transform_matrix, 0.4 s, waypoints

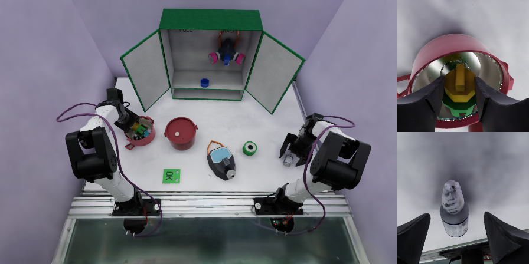R 207 -397 22, -2 1 -100, -55 -84 0, 74. L 376 363 71, 37 15 -92, 80 -55 23, 42. Camera -107 37 850, 49 0 -87, -1 -100 0
right matrix: 0.837 -0.547 -0.021 0.207 -0.547 -0.837 0.009 -0.397 -0.023 0.004 -1.000 0.022; gripper: 0.074
left matrix: 0.475 0.799 0.368 0.376 0.818 -0.555 0.149 0.363 0.323 0.230 -0.918 0.071; gripper: 0.042

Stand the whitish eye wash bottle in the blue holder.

right matrix: 0.837 -0.547 -0.003 0.211 -0.547 -0.837 0.003 -0.400 -0.004 -0.001 -1.000 0.018; gripper: 0.073
left matrix: 0.484 0.794 0.369 0.374 0.817 -0.561 0.135 0.360 0.314 0.237 -0.920 0.062; gripper: 0.000
